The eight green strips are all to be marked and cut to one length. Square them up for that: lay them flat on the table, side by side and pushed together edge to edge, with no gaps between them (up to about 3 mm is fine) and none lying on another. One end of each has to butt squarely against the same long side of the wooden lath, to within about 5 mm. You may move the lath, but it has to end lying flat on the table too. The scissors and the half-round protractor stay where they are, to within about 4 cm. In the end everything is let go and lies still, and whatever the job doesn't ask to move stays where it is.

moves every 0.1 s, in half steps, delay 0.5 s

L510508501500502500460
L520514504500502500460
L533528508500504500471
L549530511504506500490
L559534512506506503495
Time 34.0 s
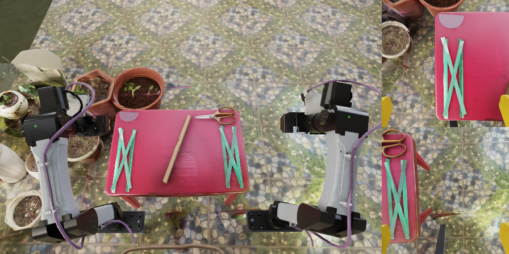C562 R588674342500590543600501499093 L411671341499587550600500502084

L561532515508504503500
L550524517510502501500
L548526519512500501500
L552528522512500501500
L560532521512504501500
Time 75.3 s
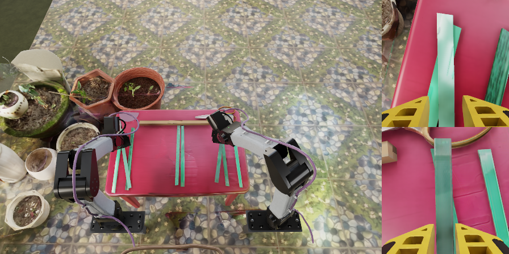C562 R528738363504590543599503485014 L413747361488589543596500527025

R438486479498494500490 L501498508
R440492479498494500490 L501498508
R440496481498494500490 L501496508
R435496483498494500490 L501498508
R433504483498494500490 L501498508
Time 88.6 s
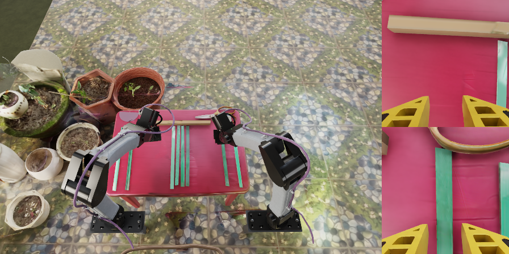C562 R533749367499590543600500503025 L448733363499589546600498506025

R497500508500500500500 L457522503504510498500
R497500508 L477516504504510498500
R497502508 L487516507504510496500
R497502508 L491520505502510496500
R497502508 L490526503500508496500
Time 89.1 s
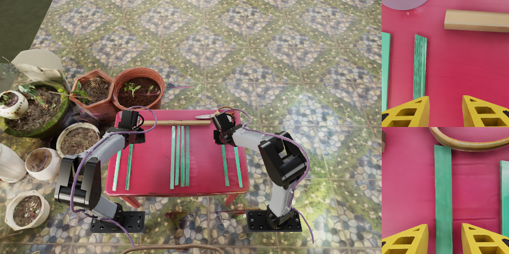C562 R533749366499591542600500503025 L430737362496589546600501507025

R497502508 L490528501500506496500
R497502508 L494530499498506496500
R497504508 L498534498498506496500
R497504508 L500536498496506496500
R497504508 L502542498496506496500
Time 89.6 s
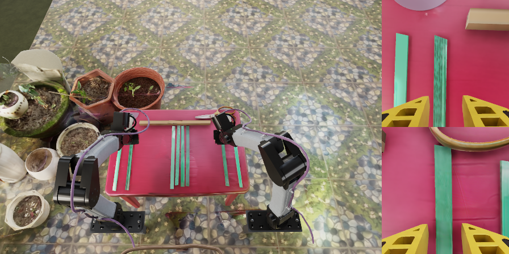C562 R533749366499591542600500503025 L425739363496588548600502505025

R497504508 L502542498494506495500
R497504508 L504540496494504495500
R497504508 L505534494494504495500
R497504508 L505530494494504495500
R497504508 L505530494492504495500
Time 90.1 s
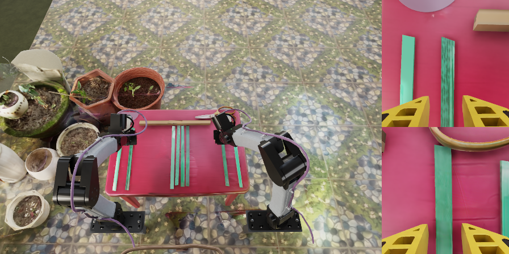C562 R533749366499591542600500503025 L424740364496587550600502505025

R497504508 L505530492492504495500
R497504508 L505530492492504495500
R497504508 L505524494494504497500
R497504508 L502516496
R497504508 L502506498
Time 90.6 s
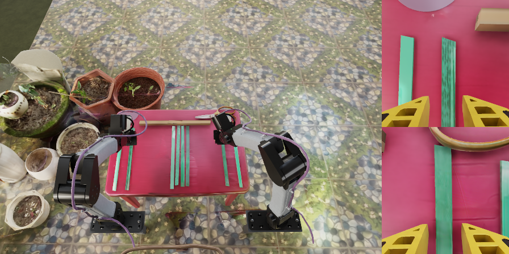C562 R533749366499591542600500503025 L424741364496586550600502505025

R497504508
R497504508
R497504508
R497504508
R497504508500500500475
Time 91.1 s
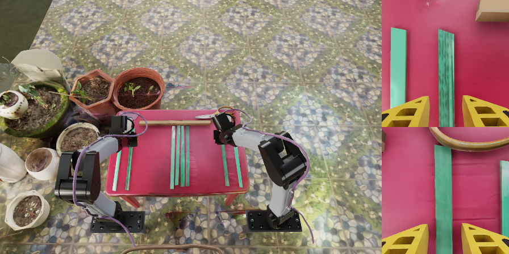C562 R533749366499591542600500503025 L425745363499588548600500503025

R497504508500500500475
R497506506498500500487
R497506506498500500487
R498506504498500500487
R499500490 L500504500
R501494476 L500506500498500500500
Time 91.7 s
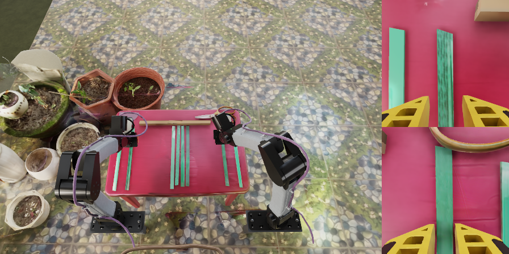C562 R533749367499591542600500503013 L425745363499588548600500502025

R501480476 L500510500
R501464476 L500510500496500500500
R491442473500502502490 L500510502
R477418471 L502508502
R448410474504502504490 L502506504498500500500
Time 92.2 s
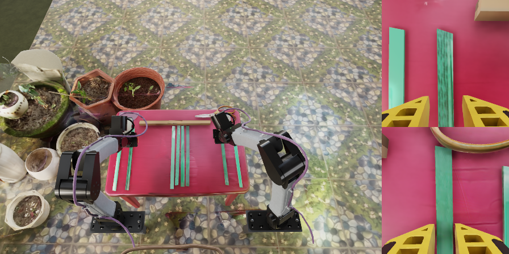C562 R533749368499591543600499503013 L425745363499588547600500502025

R421408485507504509490 L502504504
R422414494509506511490 L501502506
R424432494509508509490 L501500506
R429452490505512507490 L501500506500500500500
R427466490506512505490 L501500506
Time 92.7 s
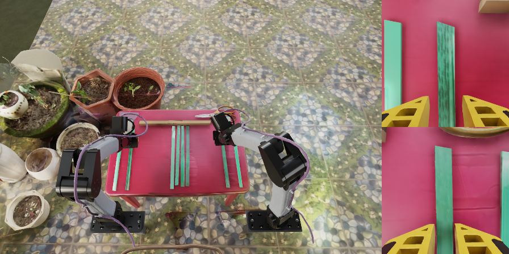C562 R531747363501593537600498504013 L425747362499589545600500503025

R423482490504512504490 L501502506
R425486490504512504490 L501502508498500500500
R444484496506512503490 L503500508
R454490501508510503490 L503498508
R463496506508510503490 L503500508
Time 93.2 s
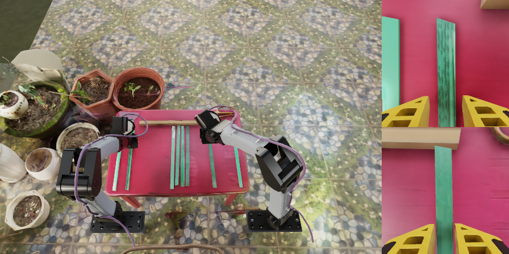C562 R513738362494592539600504505013 L425748362499590544600500503025

R469496509508510503490 L503500508
R477500510508508503490 L503500508
R485496510510506503490 L501502508
R486490515512506503490 L501502508
R486488521512506503490 L501502508
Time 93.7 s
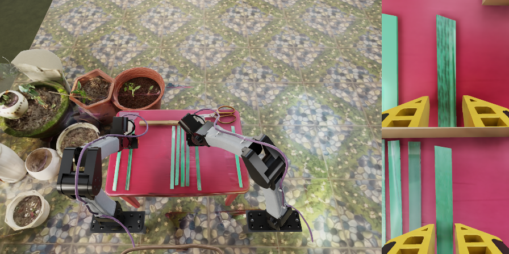C562 R501742360493593537600506503013 L425749362499590544600500503025

R485488525512506503490 L502504504
R485486529512504503490 L502504500
R485480527512504505490 L502504498
R489484527512504503490 L502504498
R489486527510504503490 L502506498496500500500
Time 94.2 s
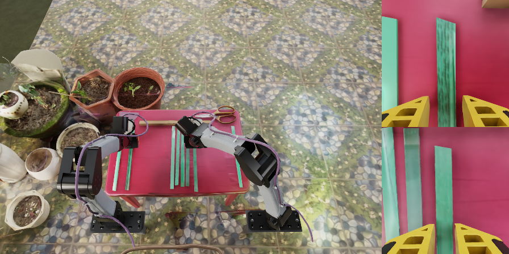C562 R500748359496594535600504501013 L425749363499590544600500503025

R491486527510504503490 L502506498
R493486523510502503490 L500506498
R496484518508502503490 L501506494
R496484518508504503490 L501506494
R496484518508504503490 L501506494
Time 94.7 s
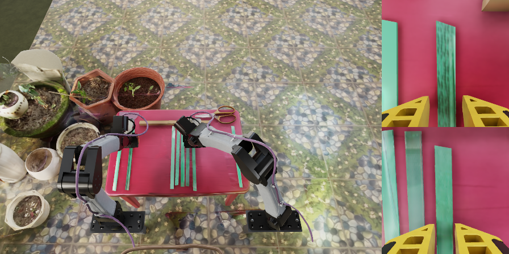C562 R498748361496593536600504501013 L425749363499590544600500503025

R496484518508502503490 L501506494
R498484516508502503490 L501506492
R499484514508502503490 L501506492
R497484512506502503490 L501506492
R497486508 L501506492
R497488506 L501506492
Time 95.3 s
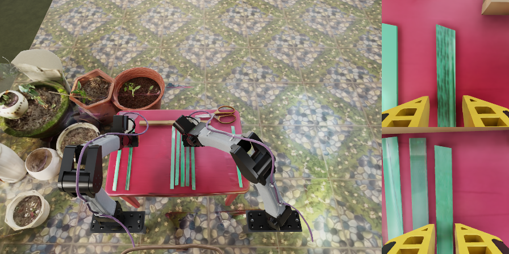C562 R498749362495593537600505501013 L425749364499590544600500503025

R498488504 L501506492
R498490502 L501506492
R498490502 L501506492
R498490502 L501506492
R498492502 L501506492
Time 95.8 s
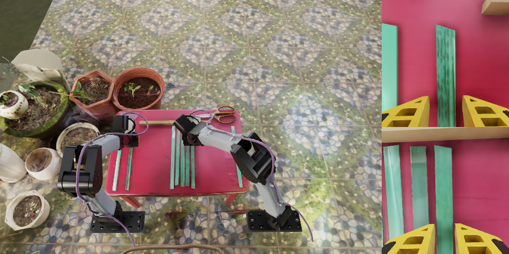C562 R498748364495592539600505500013 L425749364499590544600500503025

R498492500 L501506492
R498492500 L501506492
R498494500 L501506492
R500494500 L501506492
R498494500 L501506492
R500494500 L501506492
R500494500 L501506492
R500494500 L501506492
R500494500 L501506492
R498494500 L501506492
R500496500 L501506492
L501506492
L501506492
L501506492
L501506492
R500502498500500500514 L501506492496500500475
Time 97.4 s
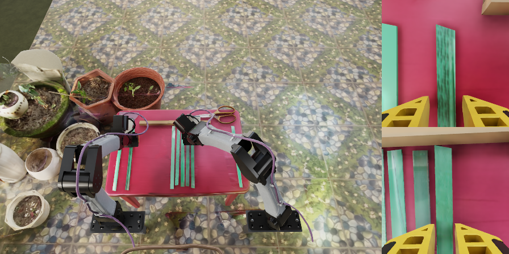C562 R497747364495592539600505500013 L425749364499590544600500503025

R500502498500500500512 L501506492496500500475
R500502498500500500510 L501506492496500500487
L501506492496500500487
L501506492496500500487
L501506492
R500494498 L501494492
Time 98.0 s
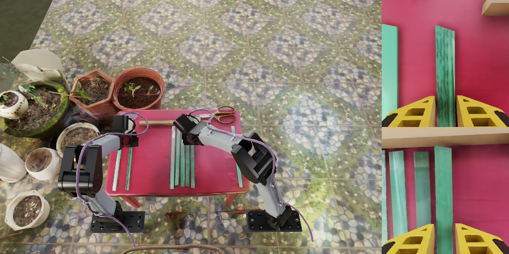C562 R497747364495592540600506500024 L425749364499590544600500503015

R502486498502500502500 L503482492
R504470498 L511462491
R506458497 L521440494
R523456496 L543430493500500498490
R539456492497500494500 L567420495
R541468492497500492500 L564426503508500497490
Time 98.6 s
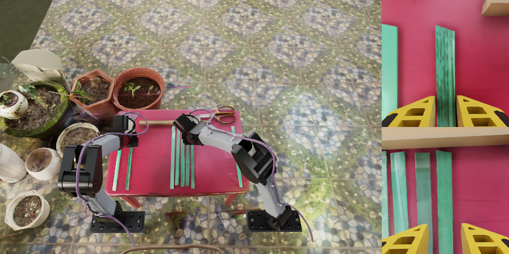C562 R497746364494591540600506500024 L425749364499590544600500503015

R557484490495498489500 L566436505508496497490
R574502486493496487500 L564446503508492497490
R586512483494494485500 L574448504510492497490
R590512490495494487500 L580452507510494497490
R585510493497492490500 L580456509512492497490
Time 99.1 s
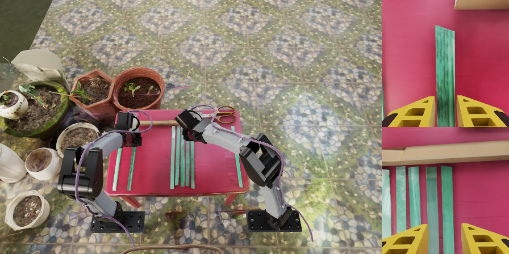C562 R499734366490589545599511499024 L435743362503592539600498499015

R577510498501490494500 L573462510510490497490
R577514498500490496500 L569476509508490499490
R575518498500490496500 L565486509506490499490
R562518499500488498500 L555488508508490501490
R562522499500488498500 L549494511508490501490
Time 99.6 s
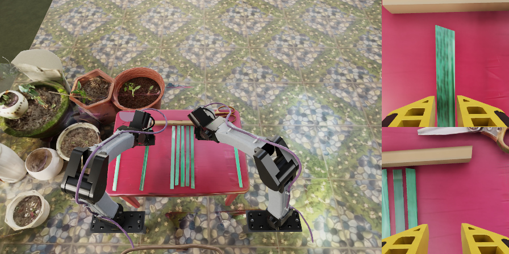C562 R515733364496590544600505497024 L450739361506592539600495497015

R562524499500486500500 L544498517510490499490
R550524499500486500500 L534496520510492499490
R540526500500486502500 L524498523512492499490
R528526501500486502500 L517492530516494498490
R526528499500488502500 L516490534516494498490
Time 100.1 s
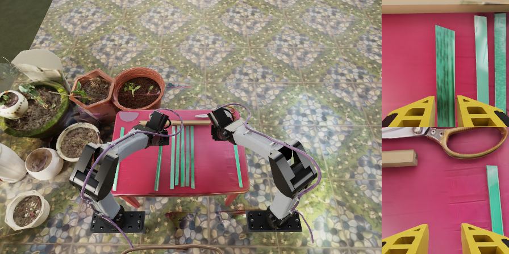C562 R534735364500589545600501497024 L465741360508592538600493497015

R518528498500488502500 L514488534516496498490
R510528499500488504500 L512488534514496500490
R502526498500490504500 L510484535514496500490
R500526498498490504500 L510482535514496500490
R498524498498492504500 L507482529512496501490
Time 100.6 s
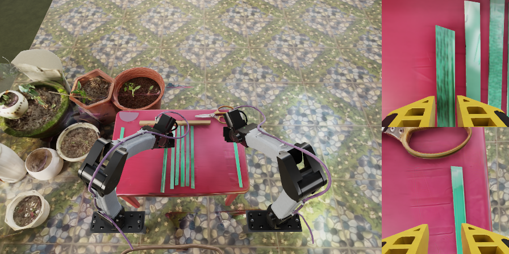C562 R545738364501589546600499499024 L467746360507593537600493499015

R496526498496492504500 L505484529510496501490
R496532496496492504500 L503486528510496501490
R495536493496492504500 L501488530510496501490
R495538491494492503500 L501488524510496501490
R493534491492492503500 L502486520508498501490
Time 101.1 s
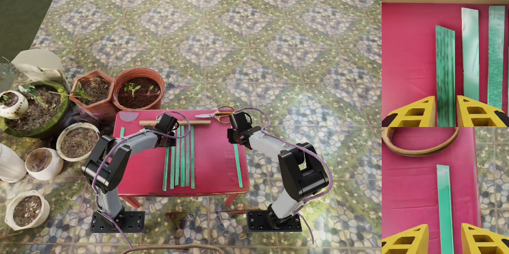C562 R548740365501588548600499500024 L468748362507592538600493499015

R493530493492492503500 L500486516508498501490
R493532491492494501500 L500486516508498501490
R493532491492494501500 L500486516508498501490
R495532491492494501500 L500486516508498501490
R495532489490494501500 L500486516508498501490
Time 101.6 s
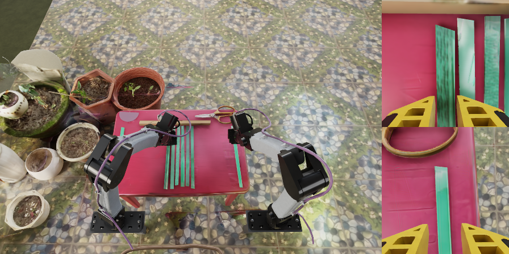C562 R548741365500587549600500500024 L469748364507592539600493499015

R497526490492496499500 L500486514508498501490
R499514494 L501488512506498501490
R500504496 L501490510
L501492506
L502494504
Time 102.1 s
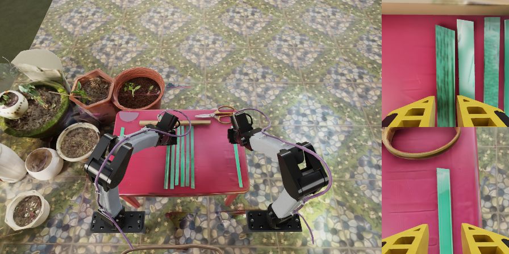C562 R548743365499588548600500502024 L469748364507592539600493499015

L500496500
hold
hold
hold
L500498500500500500514
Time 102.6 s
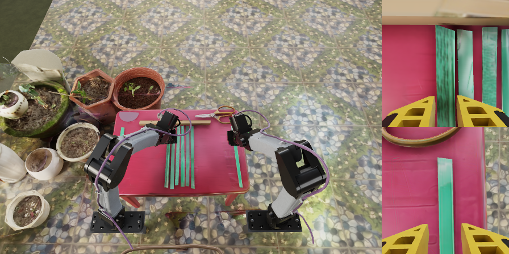C562 R547745364498589546600501503024 L469747366506591541600494500015

L500498500500500500512
L500498500500500500509
hold
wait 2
R500504500 L500490500502500498500
R500508500498500500500 L500480500504500498500
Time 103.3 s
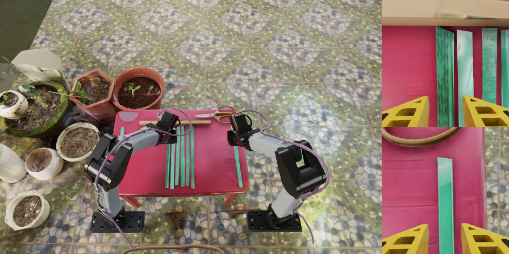C562 R547745364498589546600501503024 L469747366506591541600494500026

R500510500 L496458500
R500512502496500500500 L492438499
R500512502 L466426498
R500510504 L440428496504500502500
R500506504498500500500 L431450489
R499504506 L422476482495502506500
R497504506 L417500471493506507500
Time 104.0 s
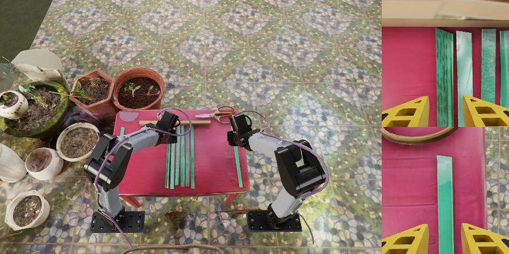C562 R548747364499589545600500503024 L469743367507590543600493500026

R497504506 L407512464491506507500
R497502508 L431514466489508505500
R497500508500500502500 L439510473494510503500
R497500506 L439512473494512501500
R497502506 L423516470494510501500
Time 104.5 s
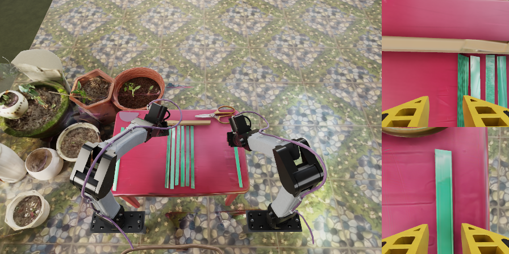C562 R548748363499590544600499503024 L455732369503588548600495504026

R499502508 L440510477498510500500
R499502508498500500500 L446510482500512498500
R499500508 L445512486502514498500
R499500508 L431514487502512498500
R499500508 L451512487502510498500
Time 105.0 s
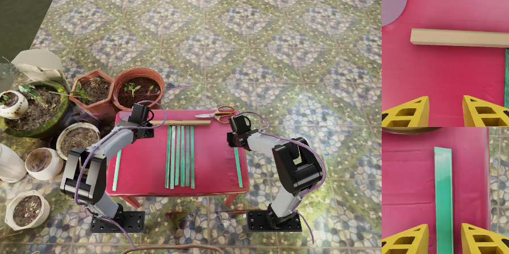C562 R548749363499590543600499503024 L440734367499589546600499506026

R499500508 L457512489502512498500
R499500508 L461516490504514496500
R499502508 L457518489504512496500
R499502506 L469516489502510496500
L485518490502512496500
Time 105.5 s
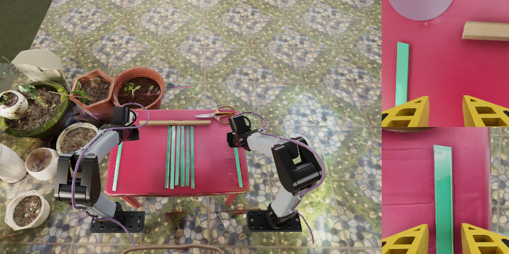C562 R548749363499590543600499503024 L424736365496589545600501507026

L495524491503514494500
R502504500 L491530489501512494500
R502504498 L491532489501510494500
R502504498 L497532490499508494500
R502504498 L503538488497508494500
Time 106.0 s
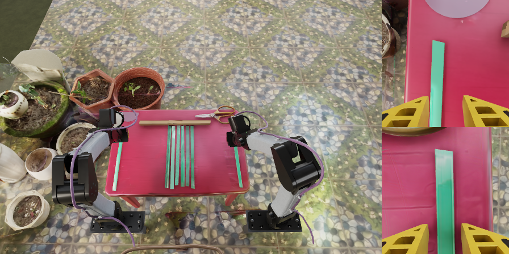C562 R547749364499590543600499503024 L414737365495588547600503505026

R502504498 L507542487495508493500
R502506498496500500500 L510544485495508493500
R502506498 L510544485495508493500
R502506496 L510538485497508494500
R503506492 L510532485497508494500
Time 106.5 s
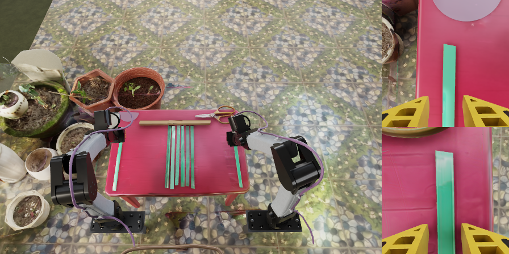C562 R547749364499590543600500503024 L411738366495587549600503505026

R503506492 L512528485497506492500
R501506492 L512526485497506492500
R501506492 L512526485495506491500
R503506492 L512528483495506491500
R501506492 L512524485495506493500
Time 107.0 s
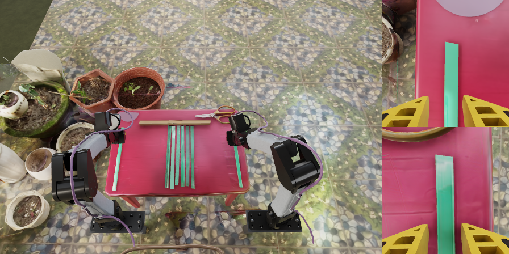C562 R547749365499590543600500503024 L410742366495587549600504504026

R501506492 L509514491496504496500
R503506492 L504504498
R501506492
R501506492
R501506492
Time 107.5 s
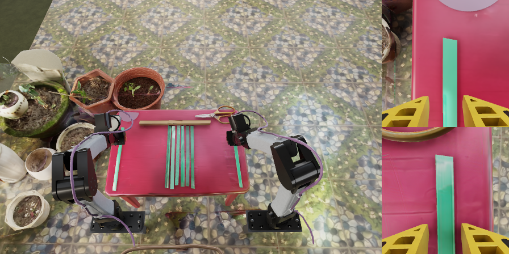C562 R547749365499590543600500503024 L411744364498588548600501502026

R503506492
R501506492496500498475
R503506492496500498475
R501506490496500498487
R501506490496500500487
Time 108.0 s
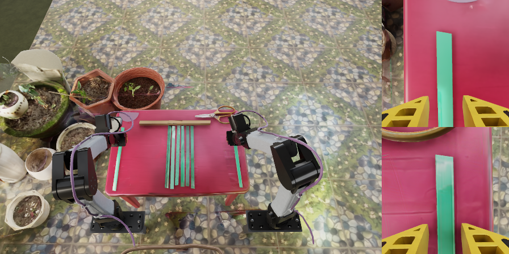C562 R547749365499590543600500503024 L412745364500588547600500501026

R501504492498500500487
R501492494 L500502500
R499482494 L500506500
R491460493 L500508500498500502500
R481440492 L500510500
R456428493 L500508500496500500500
R430418496503502506490 L500506502
R429420502509504509490 L500504502
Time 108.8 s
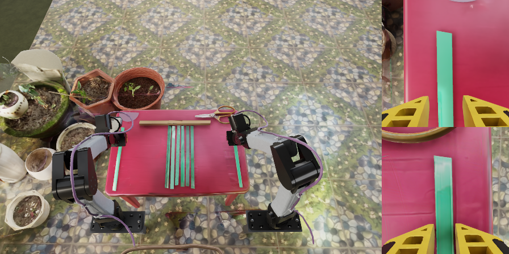C562 R547749365499590543600500503014 L412745364500588547600500501026

R426426510513508509490 L500500504
R424436510513510509490 L499498506
R416440511515510508490 L497500506
R410452514515512508490 L499500506500500502500
R414466511512514505490 L499500506
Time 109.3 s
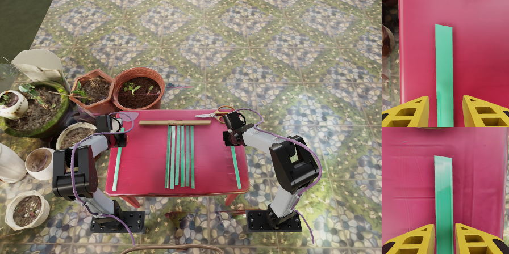C562 R540745362499593536600499506014 L412748363500589545600500501026

R422472512510514505490 L499498506
R420474514512514505490 L499498508
R418474515513514505490 L499498508500500502500
R436476515513514505490 L499500508
R444484516513512505490 L499498508
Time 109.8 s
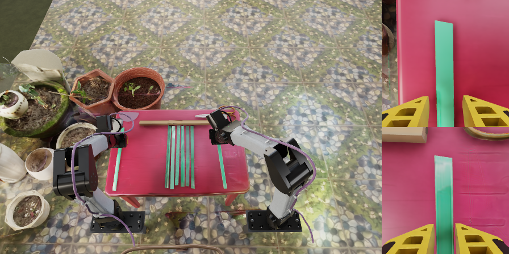C562 R523740361495593537600503506014 L412749363500590544600499501026

R453490521513512505490 L499500508
R459488524514510503490 L499500508
R467492523516508504490 L499500508
R475490525515508506490 L499502506
R479488528517508506490 L499502506
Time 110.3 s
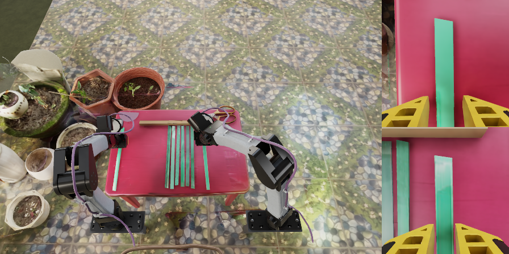C562 R509742360494593536600505504014 L412749363500590543600499501026

R480486534517508506490 L499502506498500502500
R480482538517506506490 L500504504
R479480542517506506490 L500504502
R480482538517506506490 L500504498
R482482538515504506490 L500504498
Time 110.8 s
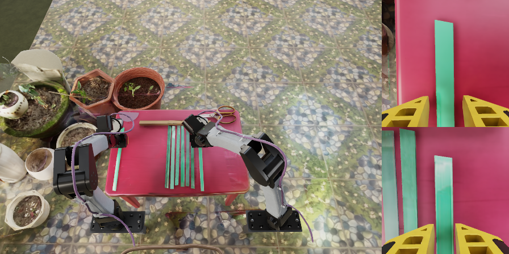C562 R506747359496594534600503502014 L412749363500590544600499501026

R484486538513504505490 L500506498
R486486539513504505490 L500506496
R488486533513504505490 L500506496
R491484529512504505490 L499506494
R491484527512504505490 L499506494
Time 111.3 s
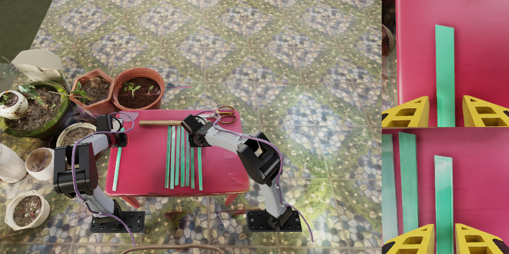C562 R505748362496593535600503501014 L412749364500590544600500501026

R491484527512504505490 L499506494
R491484527512504505490 L501506494
R493484523512504505490 L501506494
R494484519510504505490 L501506494
R494484515508502503490 L499506494
R495486512506502503490 L499506494
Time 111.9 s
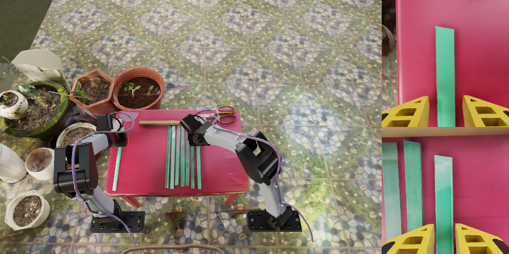C562 R504749363496593537600504501014 L412749364500590544600500501026

R497486508 L499506494
R500490504 L498506496
R500492502 L499506494
R500492500 L501506494
R500494500 L501506494
